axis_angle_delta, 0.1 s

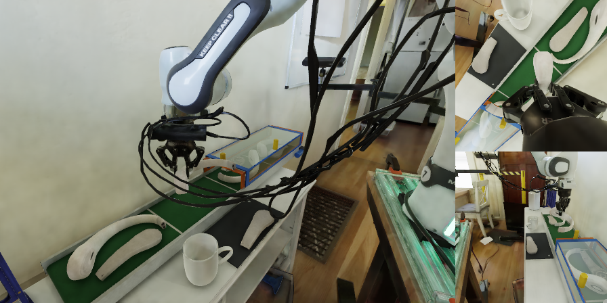R 653 83 174, 3 2 -100, 91 42 4, 29. Camera 318 571 514, 33 -85 -42, -93 -36 0

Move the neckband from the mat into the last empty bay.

position: 5.6 -0.8 -4.0; rotation: -0.68 0.69 0.26 1.9; gripper: 0.0
